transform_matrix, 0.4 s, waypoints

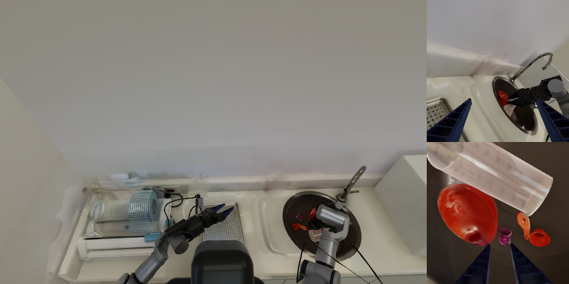R 450 -548 -31, 32 -12 -94, -59 75 -30, 28. L 437 -66 196, 57 -82 -2, -58 -42 70, 89. Camera -86 -21 1191, 69 1 -72, -2 -100 -3
right matrix: -0.740 -0.594 0.316 0.450 -0.652 0.748 -0.122 -0.548 -0.164 -0.296 -0.941 -0.031; gripper: 0.028
left matrix: 0.587 -0.577 0.568 0.437 0.385 -0.418 -0.823 -0.066 0.712 0.702 -0.024 0.196; gripper: 0.089

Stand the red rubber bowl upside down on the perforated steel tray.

right matrix: -0.767 -0.569 0.295 0.457 -0.621 0.774 -0.123 -0.566 -0.159 -0.278 -0.947 -0.083; gripper: 0.030
left matrix: 0.588 -0.576 0.568 0.437 0.384 -0.419 -0.823 -0.066 0.712 0.702 -0.026 0.196; gripper: 0.088
